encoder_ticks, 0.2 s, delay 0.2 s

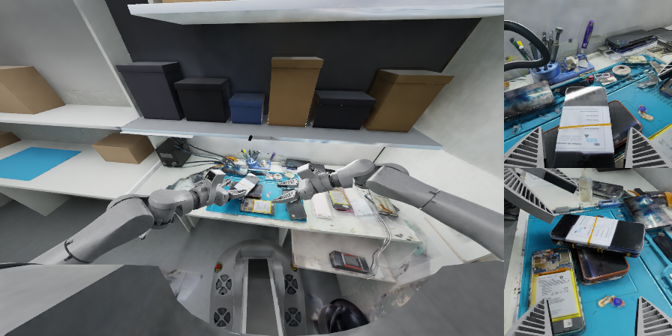R joints -68 -65 -20 -115 34 -26 44, 315 -96 56, 26 73 -63, 94 -34 0, 90. L joints 94 55 4 -141 -45 41 5, 329 96 89, 69 -48 -55, -61 -79 -8, 86. Base. Camera -108 25 590, 75 0 -66, 0 -100 -1
1270,1312,1819,735,2431,1756,2545,90,3115,2671,2094,439,1542,2513,2102,86,0,0,2048

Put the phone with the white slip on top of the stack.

1270,1312,1819,735,2431,1756,2545,91,3173,2682,2045,419,1539,2497,2100,88,0,0,2048
